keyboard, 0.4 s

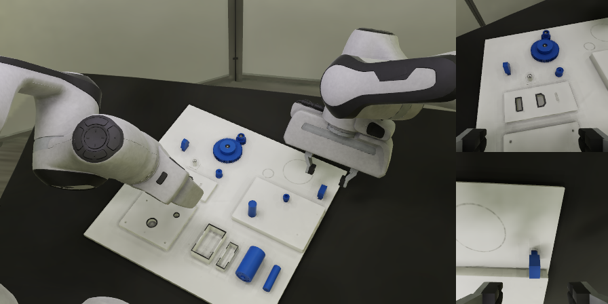R 192 891 635, -22 86 -45, 90 0 -44, 53. L -119 864 617, 23 88 42, 79 8 -61, 78. Camera 955, 0 79 61, 100 0 0

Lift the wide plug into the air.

R> z2 L> d3 r4 i1 e1 l3
